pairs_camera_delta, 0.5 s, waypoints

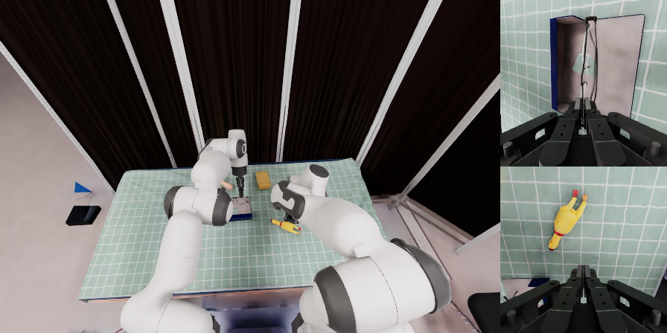R 160 223 1052, -21 64 74, 9 77 -64, 1. L -46 142 1247, 6 96 26, -11 -25 96, 3. Camera 1125, -2 -65 -76

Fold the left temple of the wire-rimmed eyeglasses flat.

R: position x=+4 y=+1 z=+0 rotation rx=+0.1 ry=+1.9 rz=-0.9 grip=-1 | L: position x=-2 y=+2 z=+1 rotation rx=-0.1 ry=-0.1 rz=+0.0 grip=-3
